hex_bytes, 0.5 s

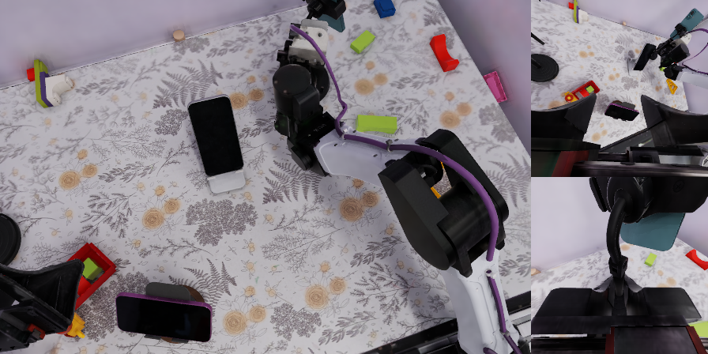R 75 682 494, 17 11 98, 99 -2 -17, 17. L -263 507 62, 9 45 89, 89 -43 13, 89. Camera 772, 0 94 34, 100 0 0

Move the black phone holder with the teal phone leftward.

76380D8167FB80C80AFFF800800800800800800013
